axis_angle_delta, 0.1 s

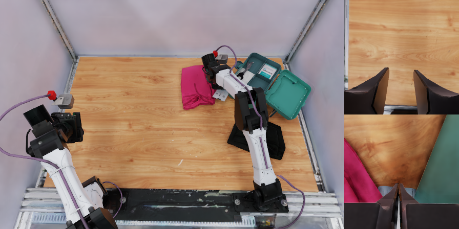R 548 -215 18, 52 -42 -74, -22 -91 36, 0. L 203 380 207, 71 3 -70, 3 -100 -1, 37. Camera -170 18 979, 50 2 -87, 2 -100 -1

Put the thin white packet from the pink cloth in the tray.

right position: -0.4 0.6 -0.3; rotation: 0.00 0.35 0.94 1.6
left position: 0.0 0.0 0.0; rotation: -0.31 0.35 0.88 0.1; gripper: 3.7
